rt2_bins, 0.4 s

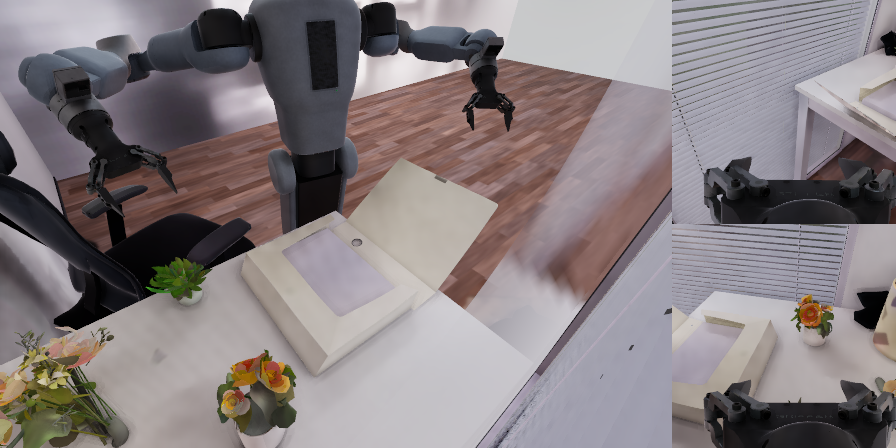R 314 -436 242, 73 35 -58, 44 -90 2, 96. L 292 417 221, 74 -39 -54, -46 -89 1, 94. Camera 903 -339 592, -71 33 -63, 42 91 0

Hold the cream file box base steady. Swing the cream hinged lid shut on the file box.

0 159 171 99 121 140 166 129 102 74 85 110 100 86 149
